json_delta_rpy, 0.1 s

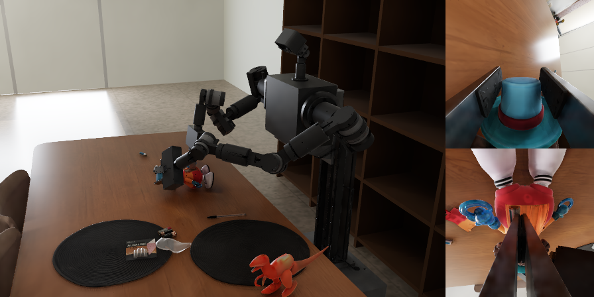R 446 -86 99, 19 7 -98, 2 100 8, 0. L 599 -76 74, 37 -74 -57, -14 -65 75, 45. Camera 946 1679 845, -32 -88 -34, -94 34 0

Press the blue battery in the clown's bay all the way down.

{"right": {"position": {"x": 0.7, "y": 0.0, "z": 0.6}}, "left": {"grip": 0.44}}
